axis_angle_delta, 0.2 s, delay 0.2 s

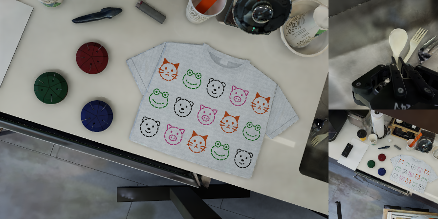R 347 -440 60, -2 2 -100, 63 78 0, 12. Camera 439 300 1010, 1 -15 -99, 1 -99 15

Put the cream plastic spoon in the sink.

position: 0.6 -0.7 -2.8; rotation: -0.73 -0.65 -0.23 1.5; gripper: 0.0
